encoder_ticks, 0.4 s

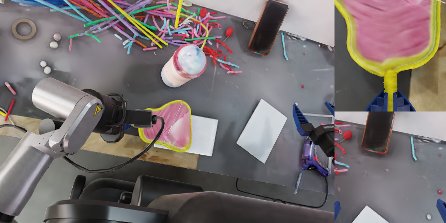R joints 27 -30 -12 -124 125 -40 62, 349 -319 180, 80 22 -56, 28 -96 3, 102. L joints 11 36 -11 -115 -124 -73 -21, 214 173 56, 7 -49 -87, -99 -14 0, 5. Camera 107 236 844, 20 -20 -96, 18 -95 24
2351,1706,1910,632,3467,1598,2749,102,2171,2458,1926,742,635,1213,1809,5

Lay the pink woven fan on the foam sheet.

2351,1706,1910,632,3467,1598,2749,102,2058,2453,1816,782,615,1207,1779,0
